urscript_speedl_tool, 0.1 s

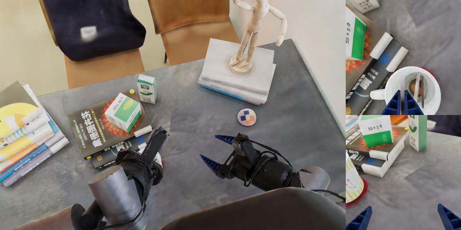R 115 800 230, -74 43 52, 61 10 78, 76. L -77 759 190, 8 83 55, 87 21 -44, 4. Camera 902, 0 92 39, 100 0 0

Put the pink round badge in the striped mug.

speedl(in_tool([-0.055, 0.240, -0.049, -0.36, -0.74, 0.20]), a=5) # right
rq_move(50) # right
speedl(in_tool([-0.049, 0.026, 0.037, 0.32, -0.06, 0.12]), a=5) # left
rq_move(249) # left
